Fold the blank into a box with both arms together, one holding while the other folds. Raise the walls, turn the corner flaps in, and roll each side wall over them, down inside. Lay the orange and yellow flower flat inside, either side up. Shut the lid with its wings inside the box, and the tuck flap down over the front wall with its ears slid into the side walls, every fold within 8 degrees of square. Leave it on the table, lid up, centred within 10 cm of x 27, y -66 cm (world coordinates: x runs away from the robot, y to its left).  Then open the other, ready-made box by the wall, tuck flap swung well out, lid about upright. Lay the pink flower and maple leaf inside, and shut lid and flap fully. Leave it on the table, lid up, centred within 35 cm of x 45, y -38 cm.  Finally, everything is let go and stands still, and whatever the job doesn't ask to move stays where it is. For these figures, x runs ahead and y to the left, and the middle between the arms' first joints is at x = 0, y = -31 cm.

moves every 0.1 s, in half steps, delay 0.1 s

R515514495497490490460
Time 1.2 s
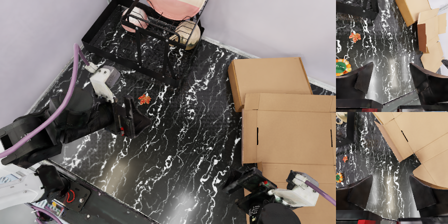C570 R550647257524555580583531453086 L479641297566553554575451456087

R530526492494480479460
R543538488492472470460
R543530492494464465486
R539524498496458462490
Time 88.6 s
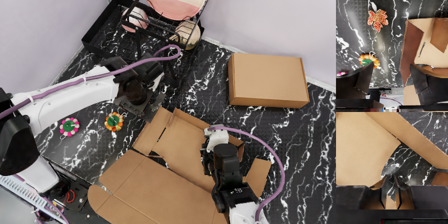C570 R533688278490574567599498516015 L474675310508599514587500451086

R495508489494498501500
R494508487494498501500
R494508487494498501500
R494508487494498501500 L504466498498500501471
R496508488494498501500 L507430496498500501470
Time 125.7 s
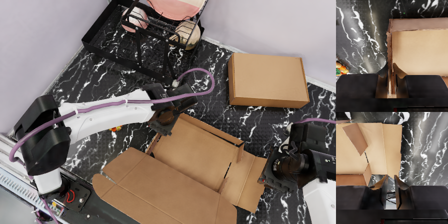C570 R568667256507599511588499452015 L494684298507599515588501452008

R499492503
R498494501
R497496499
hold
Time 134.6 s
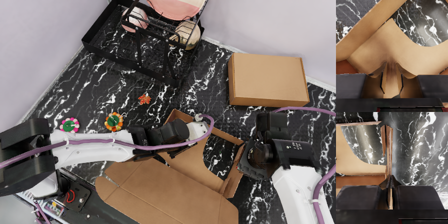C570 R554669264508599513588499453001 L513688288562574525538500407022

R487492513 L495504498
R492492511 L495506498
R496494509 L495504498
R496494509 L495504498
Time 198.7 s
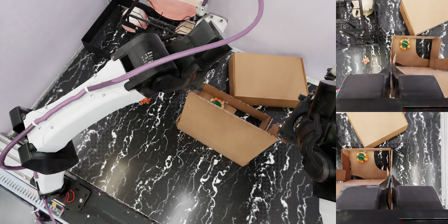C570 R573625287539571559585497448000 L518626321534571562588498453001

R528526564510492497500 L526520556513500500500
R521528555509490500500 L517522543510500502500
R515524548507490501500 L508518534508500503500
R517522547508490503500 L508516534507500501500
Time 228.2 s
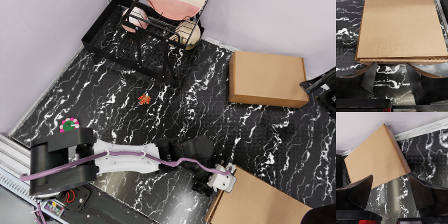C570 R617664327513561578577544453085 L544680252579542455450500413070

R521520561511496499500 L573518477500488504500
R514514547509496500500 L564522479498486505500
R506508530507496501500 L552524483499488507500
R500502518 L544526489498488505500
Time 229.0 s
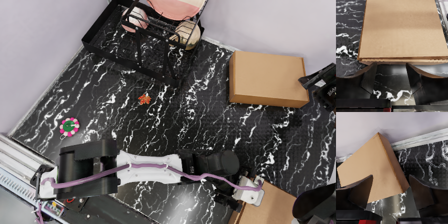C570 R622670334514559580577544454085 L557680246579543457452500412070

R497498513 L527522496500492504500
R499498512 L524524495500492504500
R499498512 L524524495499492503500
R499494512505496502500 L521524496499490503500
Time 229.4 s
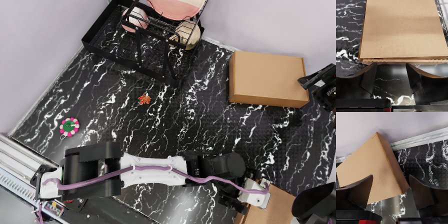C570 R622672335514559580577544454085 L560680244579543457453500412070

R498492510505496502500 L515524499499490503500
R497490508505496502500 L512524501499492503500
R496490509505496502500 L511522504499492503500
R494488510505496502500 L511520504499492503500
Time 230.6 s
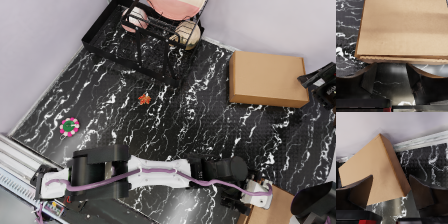C570 R621671336511557581577546456085 L562684244580545460456498410070

L502494499
L500494500
hold
hold
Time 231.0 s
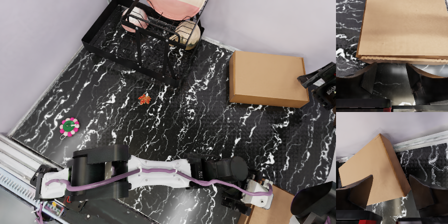C570 R621671336511557581577546456085 L563683244580544460456499410070

hold
R498508496499502498500 L484474508500500500460
R496516491499506498500 L468452516500500500460
R494524487499508498500 L451430522500500500460
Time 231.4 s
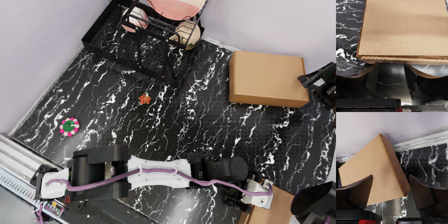C570 R621673336512557581577546456085 L563683244580544460456499410032

R493520481499510498500 L436412523500502500468
R497482490505508493500 L426420544502496504473
R496486491504506494500 L418446559501490511488
R495490494502504495500 L411478567502486517500
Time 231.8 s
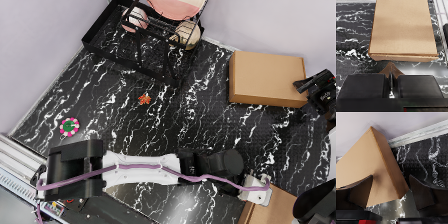C570 R621678335513557581575548455086 L556667249583540462459501409000

R495496494 L406498567503484523500
R494500492497502495500 L406502567503484523500
R493504490496502496500 L406496567503482523500
R492510488494502496500 L407492569504482521500
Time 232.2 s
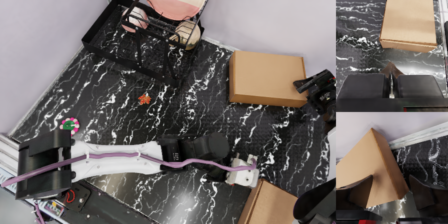C570 R621678335513555582575549455086 L547663257583545468465498406000

R492514488494502496500 L405492570504480521500
R491518487494502496500 L410496565504482522500
R491518487492502497500 L423508547504486521500
R490522485490502498500 L430514539504488521500
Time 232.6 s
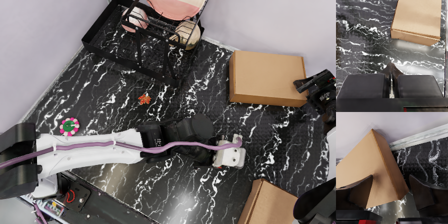C570 R621678336514553583575549456086 L537657268585549478476498403000

R489524483490502498500 L435520530501490520500
R489526483490502498500 L435522530501492520500
R489526483488502499500 L441518529502492517500
R488528481488502499500 L445516525502494517500
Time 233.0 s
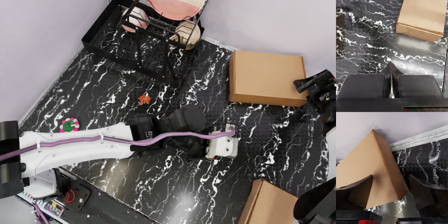C570 R622678336514552584576549457086 L533656272584552481480497402000

R488530481487502500500 L451518518503494514500
R488530481487502500500 L452520515501496515500
R488530481487502500500 L454518516502496513500
R488532481487502500500 L454518516502496513500
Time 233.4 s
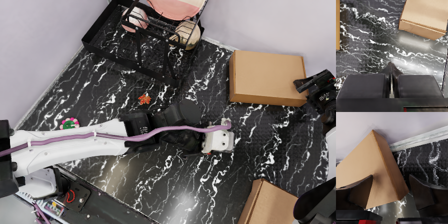C570 R622678336514552584576549457086 L530655275583554484483497402000

R488532481487502500500 L454516516502496513500
R490532480487502500500 L461518511502498513500
R490532480487500500500 L463520507501498511500
R488532481486500503500 L467522505501498511500
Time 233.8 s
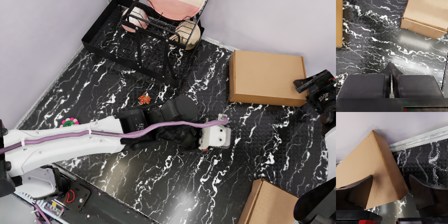C570 R622678336516552584576548456086 L528654276582555485484497401000

R489532483487498502500 L470522504501498511500
R490532485488498504500 L470522504501498511500
R490530485488498504500 L470522504501500511500
R491528487488498504500 L472518503502500508500
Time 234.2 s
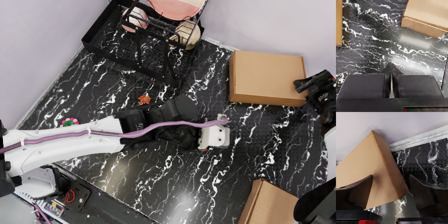C570 R622678336517552584576548455086 L527655277582556485485496401000

R491530487488498504500 L481512503
R491528487488496504500 L491506500
R491528487488496504500
R491528487488498504500
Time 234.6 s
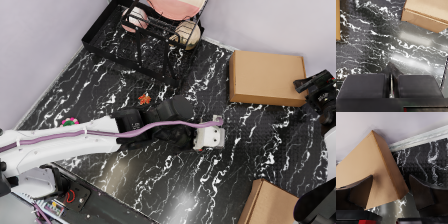C570 R622678336517552584576548455086 L524657277580558486485497401000

R491528487490496503500
R491528487488496504500
R479528477488498504500 L487504513499496503500
R466530468488498504500 L470510530500490504500
R452530457488498504500 L452514546499486507500
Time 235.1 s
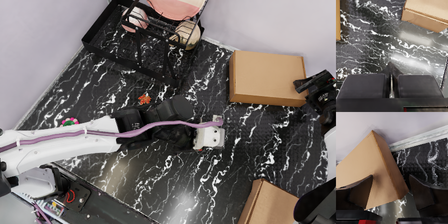C570 R621678335517552584576547455086 L524657278580559486485497401000

R440530456491498504500 L441516556500484509500
R432532458493496504500 L436514561503482510500
R426532459493494504500 L434518560503482510500
R436532470493494504500 L446518545503486510500
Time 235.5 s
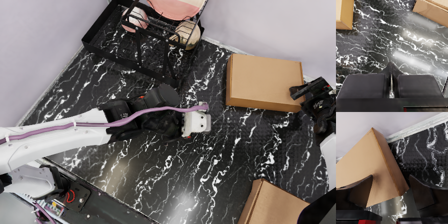C570 R616678328521553582575546452086 L515659287579562494495497400000

R436532470492494506500 L447520546501486511500
R432532467492494506500 L446520549501486511500
R435534468492492506500 L452518542500488509500
R428534464490492507500 L444520548501486511500
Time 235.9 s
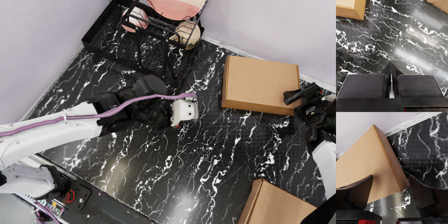C570 R610678323522552582574545451086 L507661295576565501503498400000

R428534464492492506500 L444518548501486511500
R435534468491492509500 L451516540500490509500
R424534460490492507500 L451518540500488509500
R418534456490492507500 L453518535500490509500
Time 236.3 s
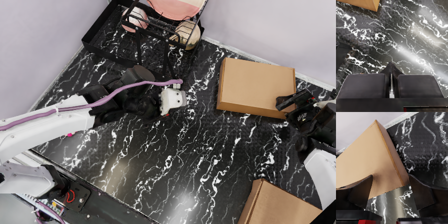C570 R603678319523552582574545451086 L499663303573568508512499401000

R404534443490494507500 L466514521499494507500
R398534439490494507500 L479510513498496505500
R415534451491494509500 L493506499
R420534451491494509500 L497504495
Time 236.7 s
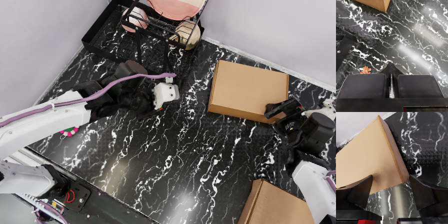C570 R592678312524552582575545451086 L494665307571570511516499401000

R419534449491496509500 L498504496
R425534453489494510500 L498504496
R416534448489494510500 L500502496
R415534446489496510500
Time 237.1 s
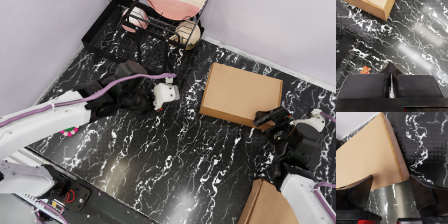C570 R582678305524551583574545450086 L494665307570570510516499401000

R424534451489496510500
R418534447487496511500
R417534445489496510500
R426534450489496510500
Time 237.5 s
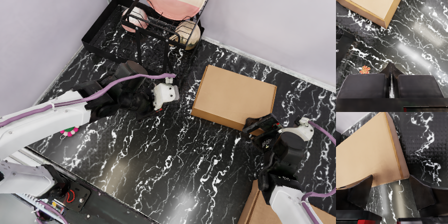C570 R574678299525551583574545450086 L493665307570571510516499401000

R436534447489494510500
R450534449487496509500
R456534444487496509500
R455534437486494507500
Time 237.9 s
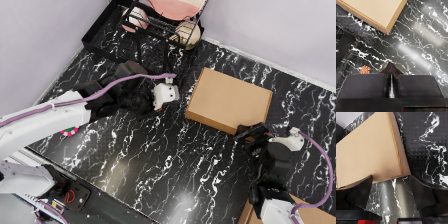C570 R566678292525550583573546450086 L493665307570571510516499401000

R467510452486494507500
R480492465487494506500
R488476481489494505500
R494476492494496505500
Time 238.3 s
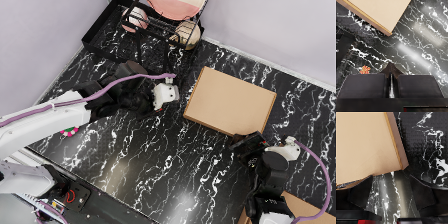C570 R563680284523558578573543446086 L493665307570571510516499401000

R496454511504496504500
R500430527515496504500
R503416537521496503500
R505408547525496501500
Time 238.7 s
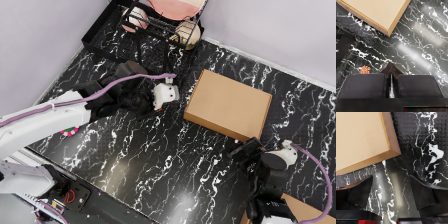C570 R562683279522565572573538443086 L493665307570571510516499401000

R507406550528498502500
R506406553528498502500
R507408550528498502500
R508406552528498502500
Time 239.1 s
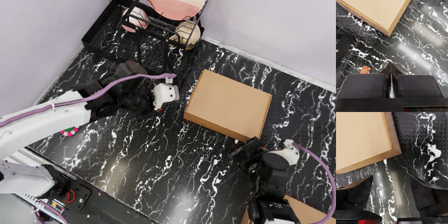C570 R562680278522566572573538443086 L493665307570571510516499401000

R506412553528498502500
R506416553528498502500
R505420551529498504500
R505422551530498503500
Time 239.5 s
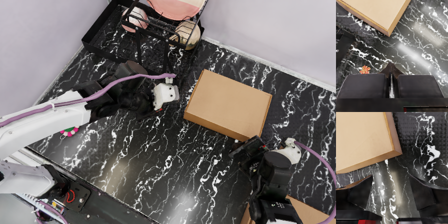C570 R562679278522567571573537443086 L493665307570571510516499401000

R506422553530498503500
R507420555530498503500
R508426552530498501500
R506442539525500501500
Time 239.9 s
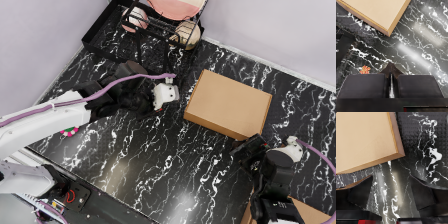C570 R562674281521564574573540445086 L493665307570571510516499401000

R503468523516500501500
R500490509507500501500
hold
R502504499
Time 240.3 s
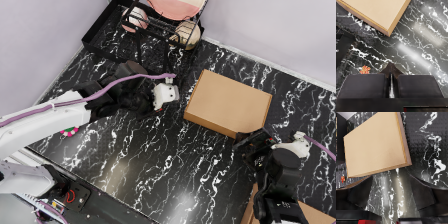C570 R562668285520556580574545450086 L493665307570571510516499401000

R501508497
R501508497
R500508496
R500508496
R501508497
R501508497
R500508496
R501508497
R501508497
R501508497
R501508497
R501508497
R499508498
R511508504495486494460 L511508513502498499500
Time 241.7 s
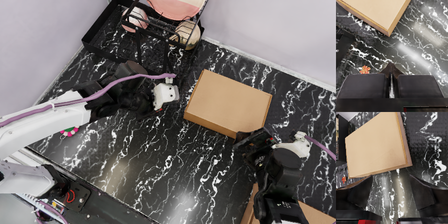C570 R562668285520556581574546450086 L493665307570571510516499401000

R523508511491472487460 L521514523502494499500
R531506518490458480460 L530520534501490497500
R531496527492448475460 L539524543501488497500
R521490530493440472460 L545516549504486494500
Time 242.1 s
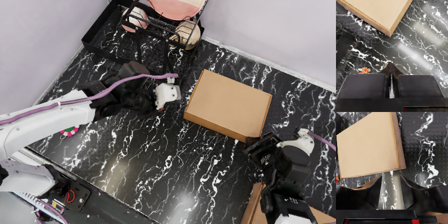C570 R569671287516559579580539455028 L495669309569572511518498402000

R518492527493438472472 L548508552505484493500
R517494525491436473495 L548506552505484493500
R518498522491436473500 L547508550505484493500
R517498521491436473500 L548510547505484493500
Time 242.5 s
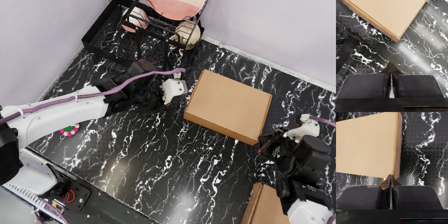C570 R574670291505561579591529472000 L500672314569571515523498403000

R516500519489434474500 L547512546505484493500
R515502517489434474500 L550510547505486493500
R517502516489434474500 L551510548504486491500
R515504513487436475500 L549510549504484491500
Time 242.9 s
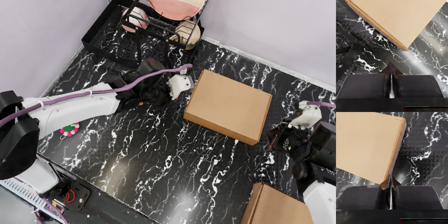C570 R581671296491565575599515498000 L505676321568570520529499404000

R516504510488436477500 L548510547503484492500
R515504508488436477500 L548512547504484494500
R514506506487436479500 L550510547505484493500
R496530500491450487500 L541510533505488493500
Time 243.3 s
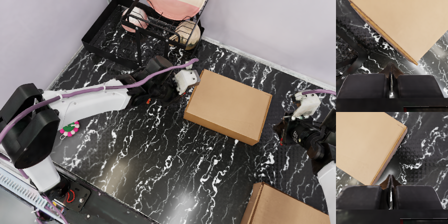C570 R587671299482571568597503523000 L511679327568569524535499406000

R478550496493464495500 L530510521504492494500
R462562487494478501500 L524506513502494495500
R460562491496484504500 L522504509504496496500
R466554499499488503500 L521502507503496496500
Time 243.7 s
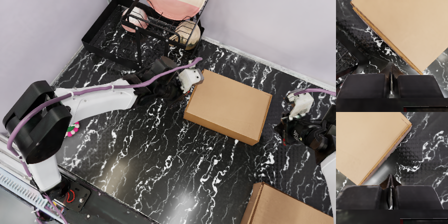C570 R587678298478574563595501532000 L513682328568569526537499407000

R470536506502488504500 L520500508504496496500
R465520511504490503500 L525498505
R460508513504490503500 L527498504
R454506512504490503500 L530498503
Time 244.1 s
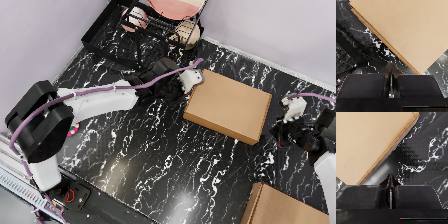C570 R587682299478574563595501533000 L514682327568568527537499407000

R453506510502490504500 L532498502
R454506507500492504500 L533494504
R459504507500494504500 L530494503
R462504504 L527496504
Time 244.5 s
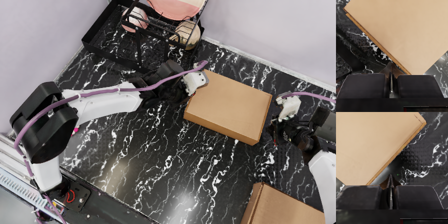C570 R583682301476573564594500535000 L517682326568568527537500407000

R467504501 L521498505
R472504498 L517498507
R477504498 L514498506
R477502498 L514496506
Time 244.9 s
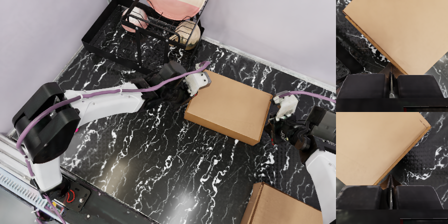C570 R582682301476573564593500536000 L518682326568568527538500407000

R477502498 L514496506
R479502497 L514496506
R486500498 L513496504
R486498498 L513496503
R487496500 L511496499
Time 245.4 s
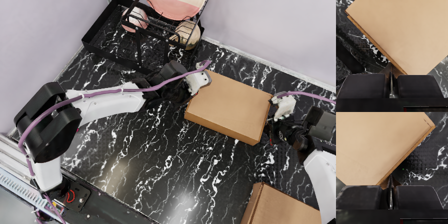C570 R581683301476574563593500536000 L519683327567568529539500408000

R488496499 L510494497
R488496499 L509494496
R488496499 L509494496
R488496499 L509494496
R488496499 L509494496
R488496499 L509494496
R488496499 L507494496
R490496498 L507494496
R491496500 L507496496
R491496500 L507496496
R491496500 L507496496
R479496486499494503500 L492496470499498498500
R468496471499488503500 L475496445499494498500
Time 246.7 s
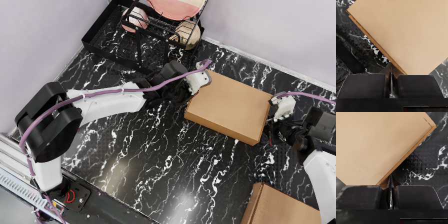C570 R581683301476574563593500536000 L519683328567568530540501408000

R468496471499488503500 L473496442499494498500
R461494470501482502500 L461494421497492499500
R456494470503478501500 L456490417497488499500
R459492476505480502500 L461490430496490497500
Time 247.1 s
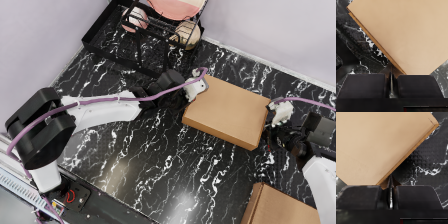C570 R578684295474575560592501538000 L514683320565568534545502410000

R455492473505478502500 L459490427497488499500
R451490473506476504500 L458488429496484497500
R451490478506476504500 L460488437498486496500
R447490475505474506500 L456486430497484499500
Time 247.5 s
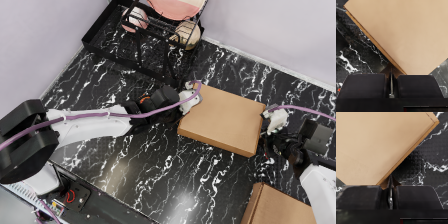C570 R574684289472576559591500542000 L509684310562569536549502413000

R444488472506474508500 L456484430497482499500
R445488474506474508500 L458486438499482498500
R437488467505472511500 L454484434497482499500
R432488467505470511500 L452484435497480499500
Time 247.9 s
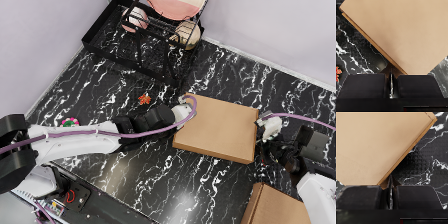C570 R570684284470577557587498548000 L503684298558572539554502416000

R434488470506472513500 L456486448499480498500
R431488465504472513500 L455484442498478496500
R428488464504470513500 L455484446498476496500
R432488467504472513500 L459484453500476496500
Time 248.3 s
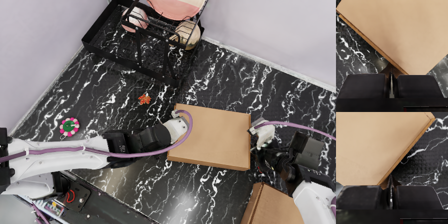C570 R565684279467577554584497555000 L497684286553574540558503419000

R433488469504472516500 L462484461500476496500
R437490471504474516500 L468484471501476493500
R439492472502476517500 L472484480503476492500
R445494474500478518500 L476484492504478489500
